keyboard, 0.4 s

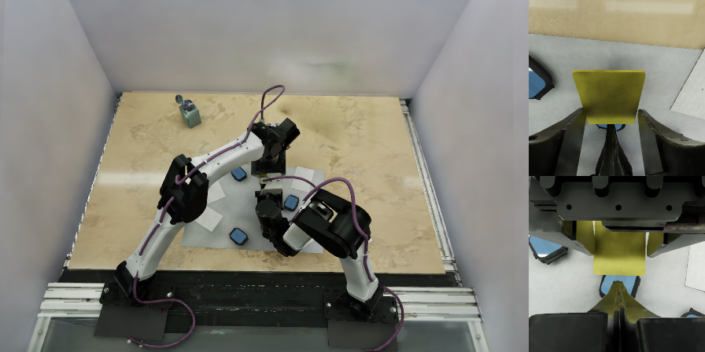R 27 931 496, -6 21 98, 100 1 6, 0. L 28 912 541, 0 93 36, 100 0 1, 53. Camera 966, 2 86 50, 100 -2 0

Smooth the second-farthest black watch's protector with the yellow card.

R> d4 f11 s4 k2 l2 L> f1 w1 x41
